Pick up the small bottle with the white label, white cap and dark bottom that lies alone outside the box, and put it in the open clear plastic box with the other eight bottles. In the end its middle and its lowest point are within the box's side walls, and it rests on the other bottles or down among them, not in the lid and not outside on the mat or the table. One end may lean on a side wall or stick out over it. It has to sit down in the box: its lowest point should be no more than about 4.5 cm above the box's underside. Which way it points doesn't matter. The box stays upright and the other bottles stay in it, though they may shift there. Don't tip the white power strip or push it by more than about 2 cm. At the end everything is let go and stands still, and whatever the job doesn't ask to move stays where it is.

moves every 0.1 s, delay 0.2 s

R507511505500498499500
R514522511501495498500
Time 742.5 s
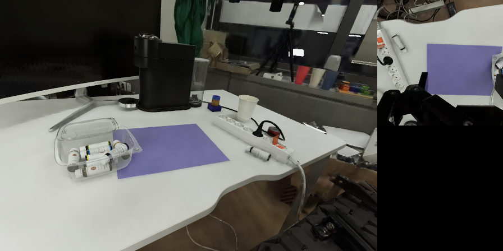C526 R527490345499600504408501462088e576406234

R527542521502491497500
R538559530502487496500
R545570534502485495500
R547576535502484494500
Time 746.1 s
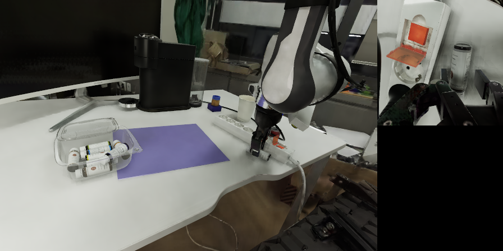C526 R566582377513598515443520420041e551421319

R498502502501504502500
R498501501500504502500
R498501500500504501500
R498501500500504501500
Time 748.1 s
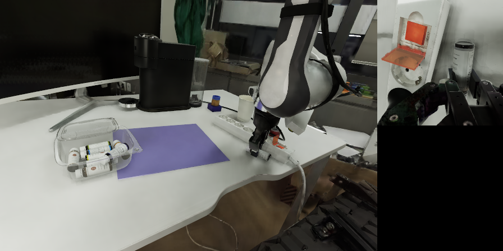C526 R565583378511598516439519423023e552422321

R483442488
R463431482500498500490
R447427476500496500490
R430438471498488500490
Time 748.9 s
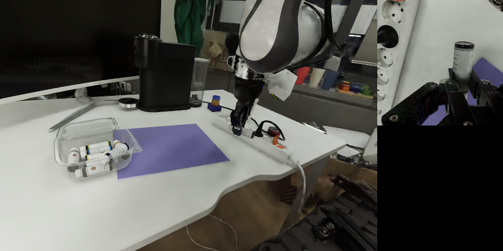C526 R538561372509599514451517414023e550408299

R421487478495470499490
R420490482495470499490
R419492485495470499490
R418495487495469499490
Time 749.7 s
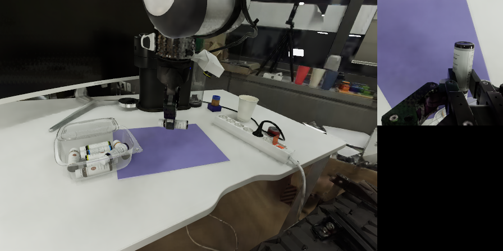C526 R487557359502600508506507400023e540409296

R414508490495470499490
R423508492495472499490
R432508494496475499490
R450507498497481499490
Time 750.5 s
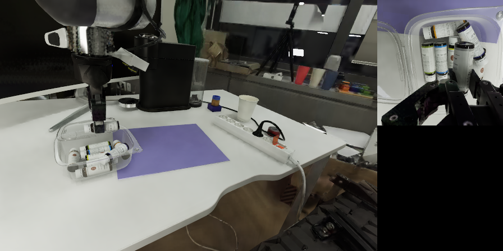C526 R448560352499600499547500412023e526419304

R500498504501496498490
R500497503501496498490
R500497503501496498490
R500498503501497499490
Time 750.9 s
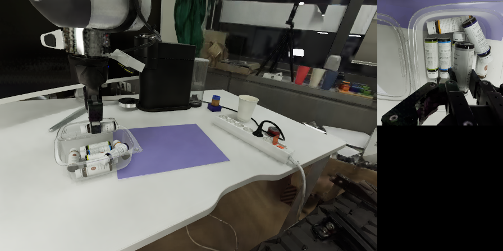C526 R448561353499600499548500413023e525421305

R501499503
R502500502
R502500502
R502500501
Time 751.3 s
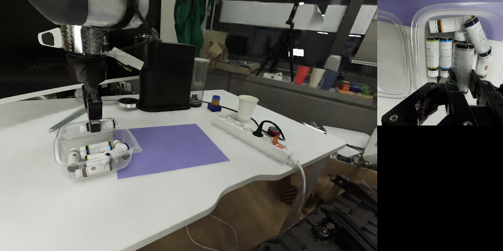C526 R447560353500600499551500414023e525421305

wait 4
R499509501
R497519502
R496532502
R494542502
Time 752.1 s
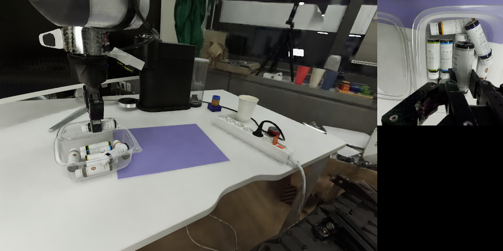C526 R448561353501600500551499414023e524422306

R493542503
R493537503
R492527503501503502490
R492518503501503502490
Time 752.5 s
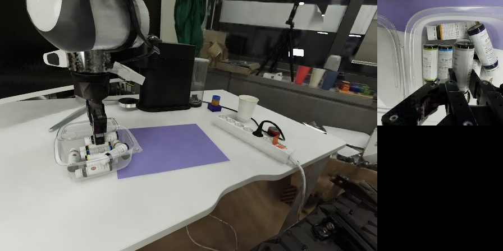C526 R449572353502600499553498415023e521426309

R492510503501503502490
R492505502501502502490
R493503502501502502490
R494503502501502502490
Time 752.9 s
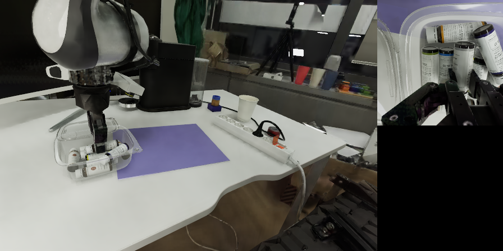C526 R448576353502600499552498415023e519429311

R495503501501502502490
R495503501501502502490
R496503501
R497503501
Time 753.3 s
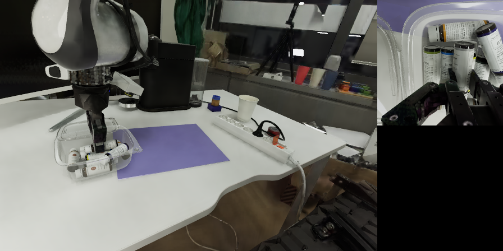C526 R448576354501600500552499415023e519430311

R498502500
hold
hold
hold
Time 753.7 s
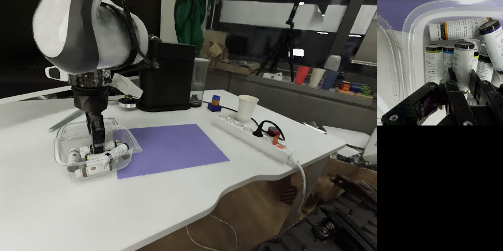C526 R447577354500600500551500414023e518430311

hold
R501499500500500500519
R501499500500500500519
R501499500500500500519
R501499500500500500512
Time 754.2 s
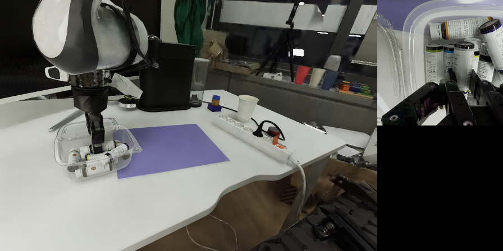C526 R447577354500600500551500414030e518430311

R501490500
R501480500
R501460500
R503442498
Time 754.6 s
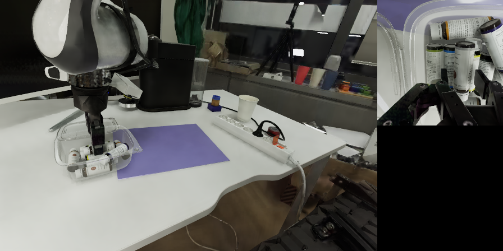C526 R446576354499600500551501414042e519429310

R505437495
R508438493
R511458491497500498500
R513476489497499498500
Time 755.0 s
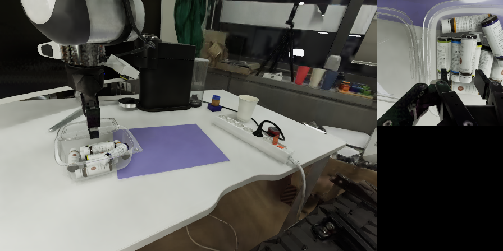C526 R443561357499600503550503413042e522424307

R513491488496499499500
R512497488496499499500
R511498490496499499500
R509496491497499500500
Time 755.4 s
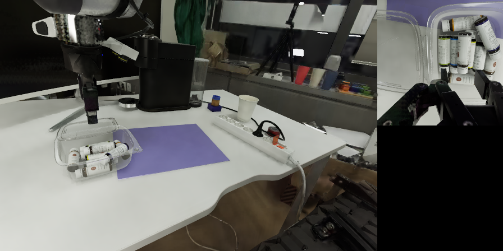C526 R445556356500600503550503413042e525420304

R508495493497499500500
R506495495
R504496497
R501498499
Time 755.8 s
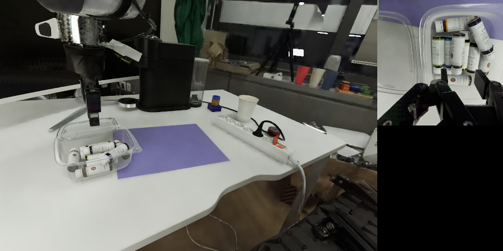C526 R446556354500600500550500413042e526419304

hold
hold
R499502501
R499502501
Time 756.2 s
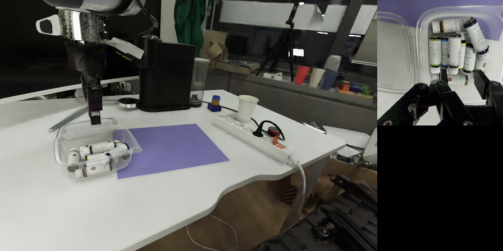C526 R447555354500600500550500414042e527418303

R499502501
R499502501
R499502501
R499502501
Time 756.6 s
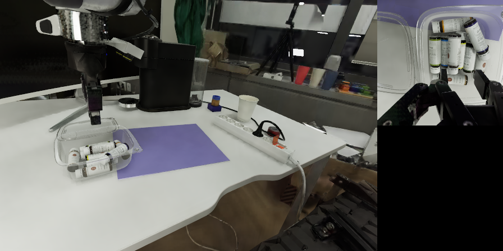C526 R447555354500600500550500414042e527418303

R499502501
R499502501
R499502501
R499502501
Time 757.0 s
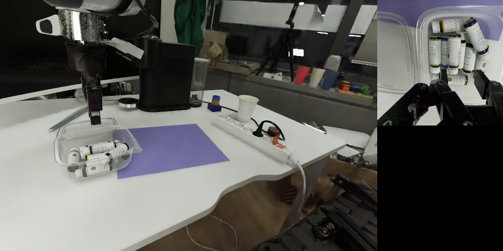C526 R447555354500600500550500414042e527418303

R499501501
R498501501
R498500501
R498500501
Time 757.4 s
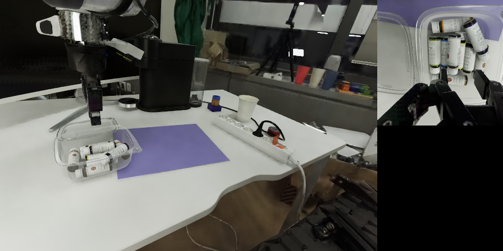C526 R447555354500600500550500414042e527418304

R498500501
R498500501
R498500501
done
